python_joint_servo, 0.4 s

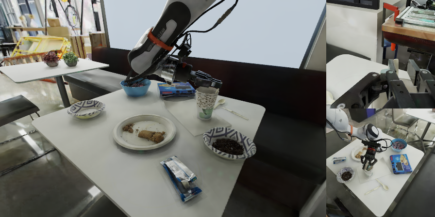R joints 13 73 -22 -60 -12 63 -32, 469 -125 153, -88 -40 -25, -42 91 1, 26. Camera 268 471 345, 55 -70 -45, -79 -62 0
arm.servo_j([0.231, 1.266, -0.385, -1.042, -0.210, 1.096, -0.558])
arm.gripper.move(0.026)

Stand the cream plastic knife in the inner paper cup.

arm.servo_j([0.208, 1.163, -0.391, -1.088, -0.177, 1.097, -0.540])
arm.gripper.move(0.046)
